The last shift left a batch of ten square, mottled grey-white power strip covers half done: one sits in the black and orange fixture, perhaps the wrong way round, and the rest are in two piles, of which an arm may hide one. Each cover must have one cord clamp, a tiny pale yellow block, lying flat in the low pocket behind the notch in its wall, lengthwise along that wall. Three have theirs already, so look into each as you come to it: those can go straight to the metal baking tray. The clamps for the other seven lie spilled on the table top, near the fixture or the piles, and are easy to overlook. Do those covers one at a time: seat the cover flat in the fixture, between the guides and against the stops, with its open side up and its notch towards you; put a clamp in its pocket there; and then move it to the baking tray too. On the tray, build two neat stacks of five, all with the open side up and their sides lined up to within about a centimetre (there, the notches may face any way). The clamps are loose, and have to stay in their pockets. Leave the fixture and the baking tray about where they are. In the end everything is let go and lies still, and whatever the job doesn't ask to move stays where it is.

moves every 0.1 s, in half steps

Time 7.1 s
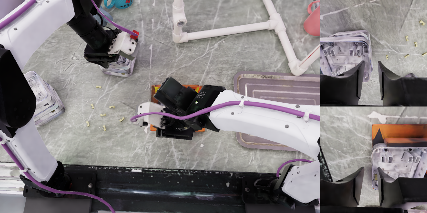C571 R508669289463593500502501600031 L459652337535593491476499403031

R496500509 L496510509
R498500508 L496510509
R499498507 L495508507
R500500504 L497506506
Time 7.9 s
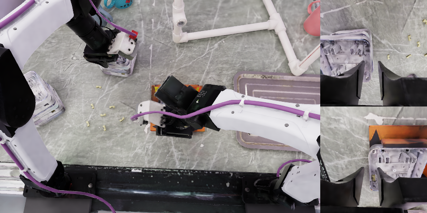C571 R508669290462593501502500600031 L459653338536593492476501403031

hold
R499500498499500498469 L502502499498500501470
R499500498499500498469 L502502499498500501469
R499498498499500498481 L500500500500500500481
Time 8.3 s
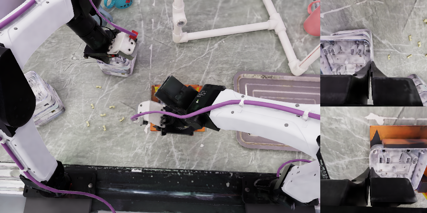C571 R508669290462593500502501600002 L459653338536593492476501403002

hold
R497496499
R496494497500500496500
R495484496
R495474496501502493499
R497460495501502493499 L502498499
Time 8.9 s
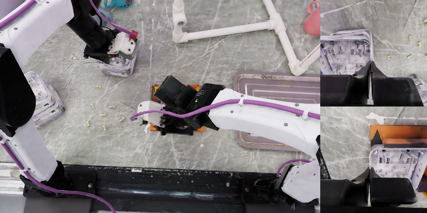C571 R508668290464593499501502600002 L459653338536593492476501403003

R494446494503502494499 L502496499
R496434497504504495499 L502488499
R497422499503504498499 L500480500
R518410504505516502499 L505466497
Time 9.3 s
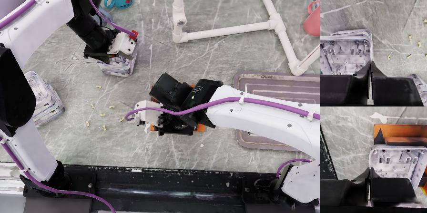C571 R508664289467594497501503600002 L459653338536593492476501403003

R539398508506526503499 L506452494
R584396515507548505499 L522442481
R623400519505564502499 L536436466501496502499
R661426522504584500499 L563438433501492502499
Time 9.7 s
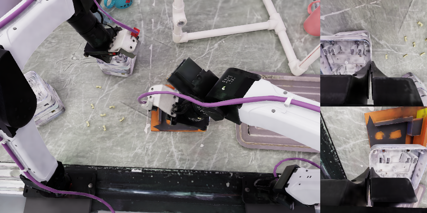C571 R518650291463593507520500598002 L461649336535593490476498403003

R689462514500592496499 L587432410506486503499
R701502507495598496499 L604440387509480504499
R702524509495600496499 L614456379509474504499
R696536510498598497499 L618480384511470503499
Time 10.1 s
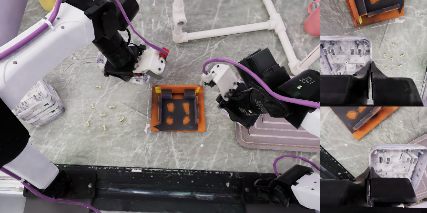C571 R548649294471593523565502576002 L478643316532594489478497403003

R690540513501596497499 L620498392511466503499
R687540515503592496499 L619512397511462503499
R684540519505590497499 L621518405514460501499
R672540525508580498499 L608524423515462498499
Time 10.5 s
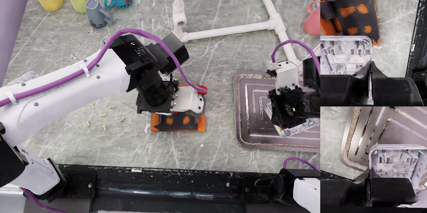C571 R579657295488594532596503529002 L497648295526596492485496401003

R661540529511572496499 L597528437514464497499
R627542530510554497499 L573532466513468495499
R599538530511540496499 L554538486511472496499
R559526529513520495499 L534532504509478495499
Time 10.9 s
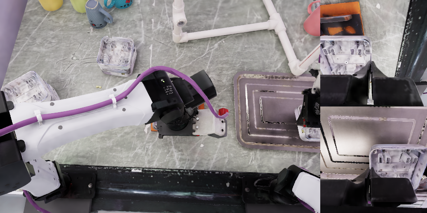C571 R599664296499594533600503495002 L506654285525597496495498400003

R534518524513510495499 L526524513510484494499
R514506522510502494499 L521514518510490492499
R509502516509500495499 L518508515510494492499
R505498513505498497499 L518502515510496492499
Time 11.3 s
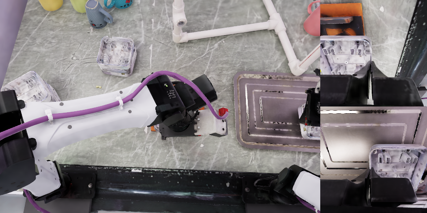C571 R602666298501593536600502493002 L507657286526597498499498400003

R505498509 L517500514508496493499
R503498505 L514496513509496495499
R504496507 L512496514509496495499
R504496507 L511496512509496495499
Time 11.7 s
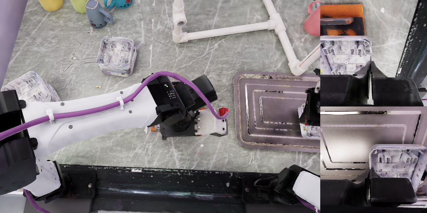C571 R602666299501593536600501493002 L508658286526596499499499400003

R503496505 L511496512509496495499
R502496503 L510496510507498496499
L508496507
L505496502
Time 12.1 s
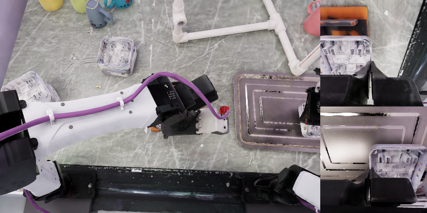C571 R602666299501593537600501494002 L509658287527596502500502400003

L503496501
hold
hold
hold
hold
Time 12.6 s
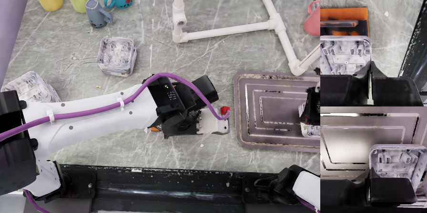C571 R602666299502593537600501494002 L509658287528596502500502400003

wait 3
R500504500 L500500500
R499508498 L500502500
R497514499 L502510503499498498499
R497520499 L501516506
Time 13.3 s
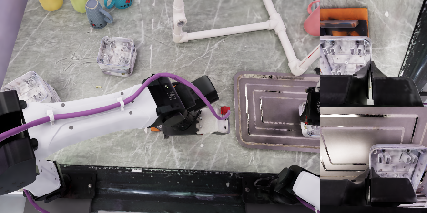C571 R602666299502592538600500494002 L509658288528596502500502400003

R496526497 L504524507500498496499
R497528499500502500499 L505530504
R496526497 L509528504500500496499
R496524497 L517522502
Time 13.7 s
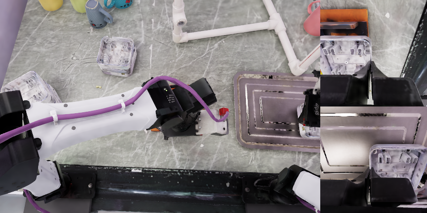C571 R602669299503592539600500494002 L510660288530595503500503400003

R497518499 L522516502500502496499
R497514499 L521516500
R496514497 L518514499
R495514496 L517508502
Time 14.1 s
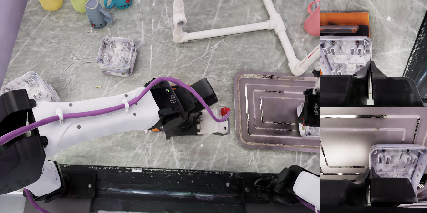C571 R602669300503592540600499494002 L511662288530595503500503400003

R495514496 L516504500
R494512494 L517502502
R495508496 L517500502
L516500500
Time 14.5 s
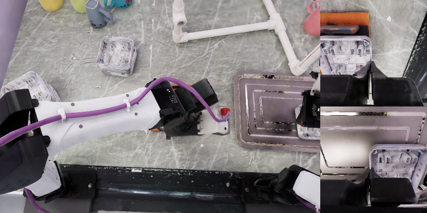C571 R602671299502592538600501494002 L511662288530595503500503400003

L516500500
L513500499
L509500500
L504500500
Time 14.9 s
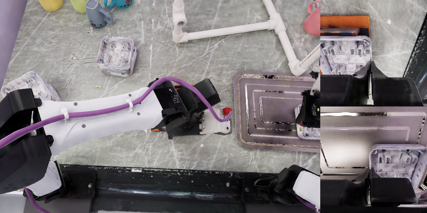C571 R601671299502592539600501493002 L512662288530595503501503400003

L504500500
L504500500
L504500500
L504500500
hold
L504500500
hold
L504500500
hold
R500500500500498500529 L504502500
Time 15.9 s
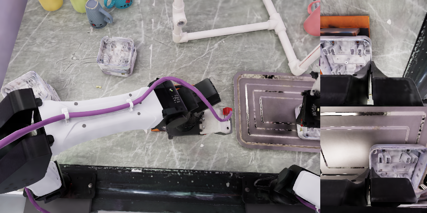C571 R602671299502592538600500493004 L512662288530595503501503400003

R500500500500498500529 L504504500498500497499
R500494500500498500524 L503510501
R500490500 L502516499499500494499
R500480500 L503524501498500492499
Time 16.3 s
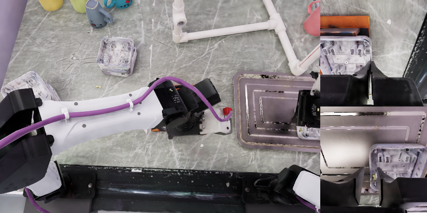C571 R602671299502592538600500493030 L512662288530595503501503400003

R500468500 L501532502500500491499
R500450500 L501536506500500491499
R503430505 L502534508501500493498
R506420510 L501526513
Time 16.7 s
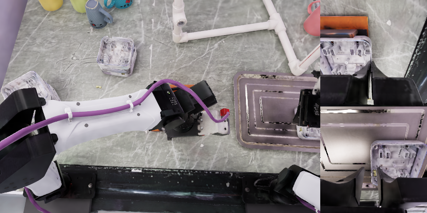C571 R601667299502593537600501493030 L512665288532595502501502400003

R504424507 L501524518
R500442500 L500524521
R498456497 L501522522
R498466497 L500520521
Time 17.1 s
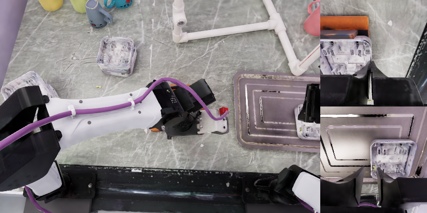C571 R601661299502593537600501493030 L512667289533595500501500400003

R500470500 L501514518505500497499
R502472503 L500512516505500497499
R504472507 L500512516505500497499
R506472510505500497500 L500512516505500497499
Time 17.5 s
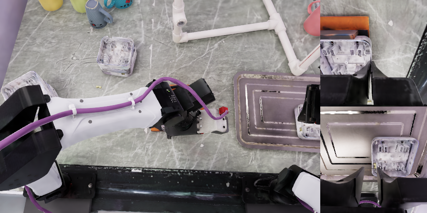C571 R601660298501593536600501493030 L512667289533594500501500400003

R505474509 L500510516505500497499
R503486505 L501508513
L499502510
L499502507
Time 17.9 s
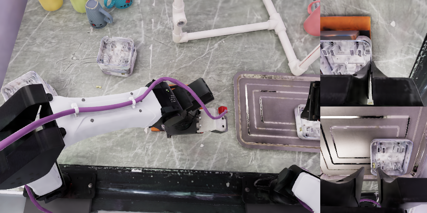C571 R602657299502592538600500493030 L512668290534594500501500400003

L499502507
L499500507
L499498507
L498498505
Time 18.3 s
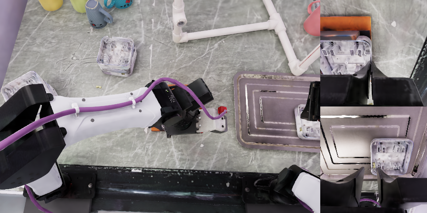C571 R602657299502592538600500493030 L512669290534594501501500400003

L498498505
L498498505
L498498505
L500498504
L500498504
L499498503
L499498503
L499498503
L499498503
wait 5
L499498503503500501529
L499498503503500501529
L497498499501498502524
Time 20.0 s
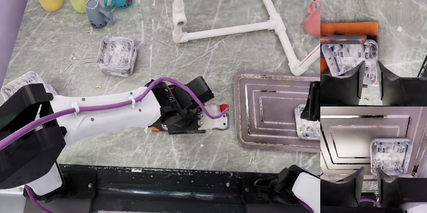C571 R602657299502592538600500493030 L515668293538592506500506400030

L483504482493498508500
L480504477490498510500
L480504477490498510500
L478504478490498510500
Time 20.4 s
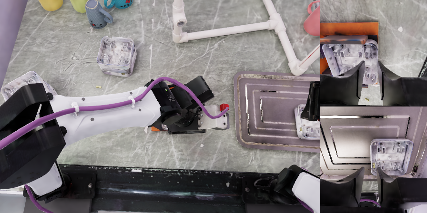C571 R602657299502592538600500493030 L514668293537593505500506400031

L482498480491498509500
L487492484494498506500
L494476490
L500462496
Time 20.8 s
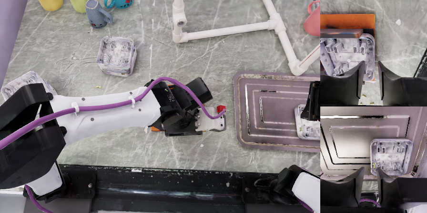C571 R602657299502592538600500493030 L511669292532595503501503400031

L505440497
L509420500
L503416501500492496500
L491422500499486498500
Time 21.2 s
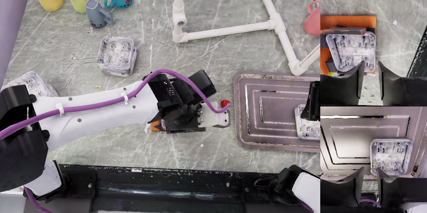C571 R602657299502592538600500493030 L512660292534594504502503400031

L473444501496468505500
L463462503496452509500
L448480509495432512500
L438492516496416514500
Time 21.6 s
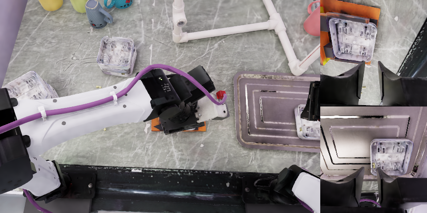C571 R602657299502592538600500493030 L508655292529595508522501403031

L431498520493404513500
L422508521492398514500
L420514517488396516500
L421514514487396514500
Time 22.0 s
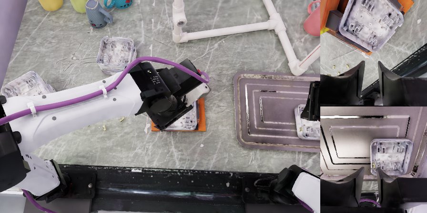C571 R602657299502592538600500493030 L498656295518597514563500423031

L423514513486398512500
L422514512486398512500
L422512512485398511500
L423512509484398509500
